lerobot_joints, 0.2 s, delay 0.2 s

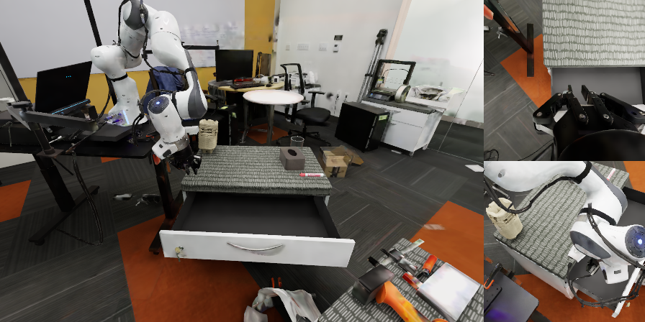R joints -13 53 -31 -101 56 124 5, 469 -327 127, 6 37 -93, 99 8 9, 30. Camera 817 -1062 598, -15 87 -47, 99 17 0
{"j1.pos": -12.6, "j2.pos": 53.2, "j3.pos": -31.2, "j4.pos": -101.4, "j5.pos": 55.6, "j6.pos": 124.2, "j7.pos": 5.2, "grip.pos": 34}

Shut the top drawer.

{"j1.pos": -15.1, "j2.pos": 58.3, "j3.pos": -30.1, "j4.pos": -97.7, "j5.pos": 60.4, "j6.pos": 134.8, "j7.pos": -0.3, "grip.pos": 34}
